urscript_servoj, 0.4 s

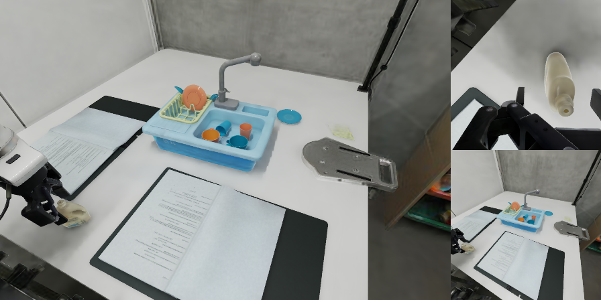R joints 36 29 -10 -157 20 187 55, 360 109 74, 10 -8 -99, 71 70 1, 74. Camera 223 -369 559, 67 29 -69, 39 -92 0
servoj([0.6370, 0.4996, -0.1673, -2.7374, 0.3529, 3.2663, 0.9590])
rq_move(41)

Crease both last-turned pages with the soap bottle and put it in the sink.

servoj([0.5813, 0.5736, -0.1248, -2.6885, 0.3393, 3.2879, 0.9556])
rq_move(51)
